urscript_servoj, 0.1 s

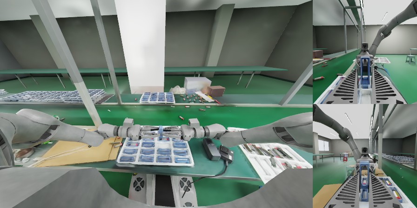R joints -19 -55 -123 -79 82 55 58, 154 -11 143, 0 100 0, 100 0 0, 24. L joints 13 55 132 -79 -86 -58 -59, 155 29 143, -1 -100 -3, -100 1 0, 39. Base. Camera -236 24 577, 86 2 -50, 1 -100 -2
servoj([-0.3400, -0.9638, -2.1397, -1.3752, 1.4298, 0.9518, 1.0149]) # right
rq_move(203) # right
servoj([0.2236, 0.9573, 2.3123, -1.3721, -1.5037, -1.0043, -1.0360]) # left
rq_move(173) # left
set_base([0.000, 0.000, 0.0000])

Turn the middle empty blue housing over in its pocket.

rq_move(255) # right
servoj([0.2181, 0.9528, 2.3152, -1.3811, -1.4943, -1.0018, -1.0192]) # left
rq_move(170) # left
set_base([0.000, 0.000, -0.0004])
